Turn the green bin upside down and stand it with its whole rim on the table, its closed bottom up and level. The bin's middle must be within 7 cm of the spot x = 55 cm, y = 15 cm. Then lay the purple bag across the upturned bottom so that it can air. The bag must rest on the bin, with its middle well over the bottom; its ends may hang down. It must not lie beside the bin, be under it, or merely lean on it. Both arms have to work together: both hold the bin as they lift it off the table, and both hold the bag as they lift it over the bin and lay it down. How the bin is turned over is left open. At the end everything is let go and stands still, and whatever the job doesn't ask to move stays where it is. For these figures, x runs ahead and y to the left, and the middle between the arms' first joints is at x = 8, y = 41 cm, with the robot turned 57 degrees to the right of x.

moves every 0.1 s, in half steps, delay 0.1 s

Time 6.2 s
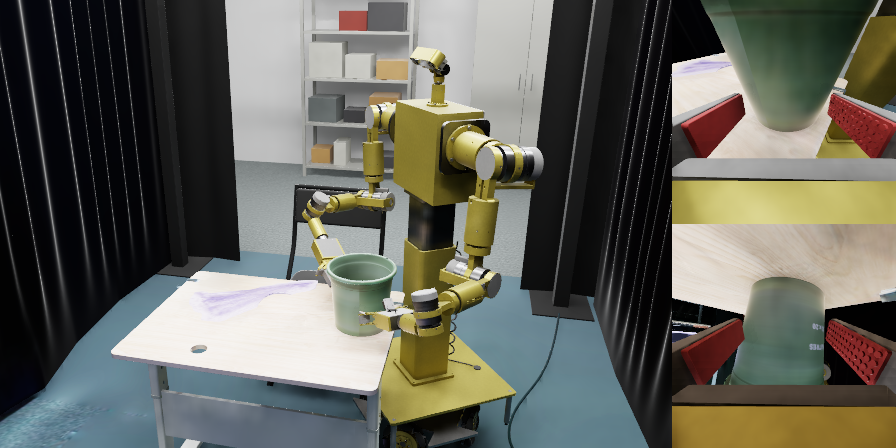C520 R507719701535539415590509542085e528684830 L526715651467534588593500536084e603681631

R513498483497508486500e515502499
R505500493500504494500e506502500
hold
hold
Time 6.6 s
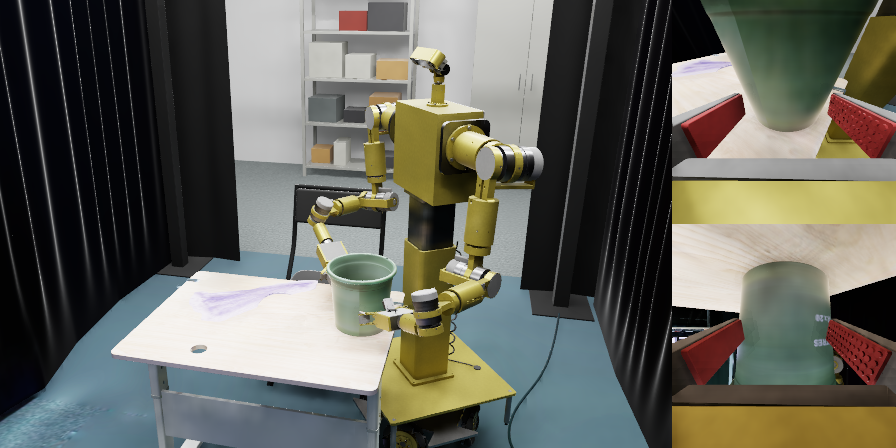C520 R509719697534535413593500536085e531685830 L526715651467534588593500536084e604682631

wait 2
R501496496500500500491 L499498508502500501492
R505490493500500500492 L499496515502500501492
R505488493500500500493 L498498516500500500493
R503490493e480498514 L496498516
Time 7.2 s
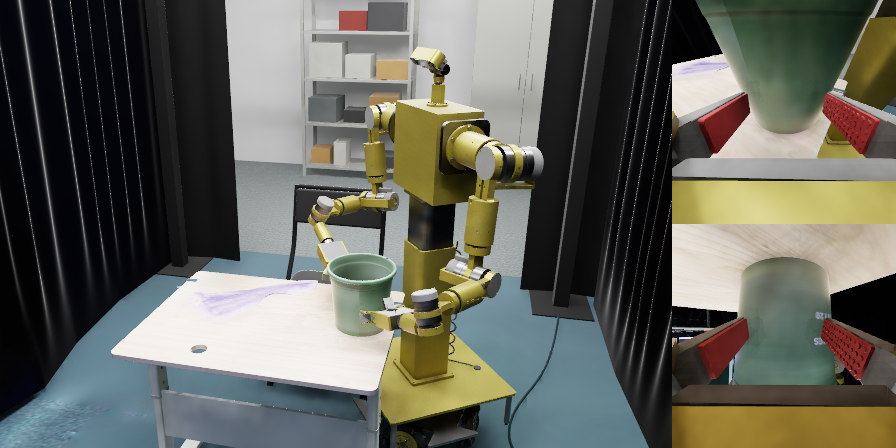C520 R510718696534535413593500536075e530685830 L526715653466534588593500536075e604682633

R503492493e474498518 L497498514
R506494496 L500498513
R504494495 L500498511
R501496498 L500500506
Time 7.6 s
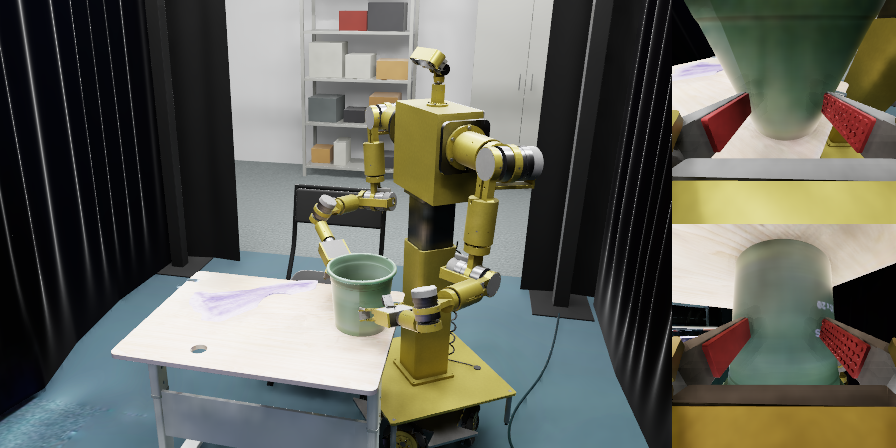C520 R511716694534534413593499536075e528684831 L525714656466534588593500536075e604682635

R501498496e485498507 L498500506
R503500493e482498508 L497500507
R502502494 L497500507
R503500493 L497500507
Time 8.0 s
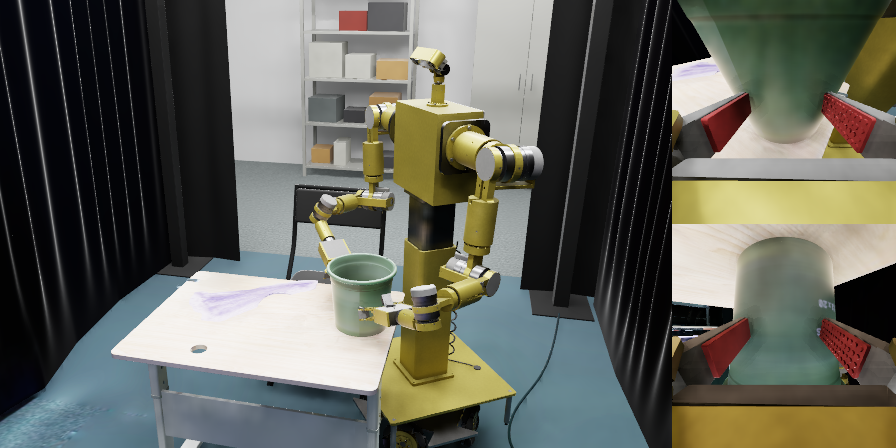C520 R511716694534535413593500536075e526684832 L525715657466534588593500536075e604683636

R502502494 L498500506
R504500495 L498500506
R500500500 L500500500
R500500500 L500500500
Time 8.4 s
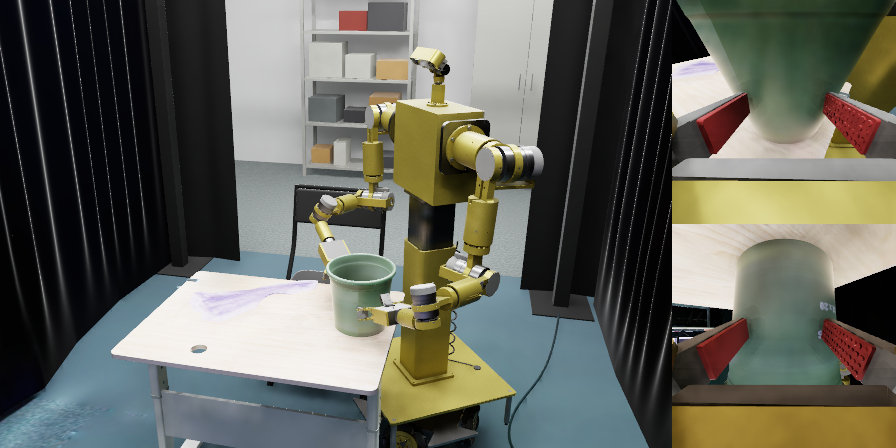C520 R511716693534535413593499536078e526684831 L524715657466534587593500537078e604683636

hold
hold
R500494504500500500494 L503494497500500500494
R498490510499500502494 L505490493500500500494
R487476495492498499494 L490476486507500505495
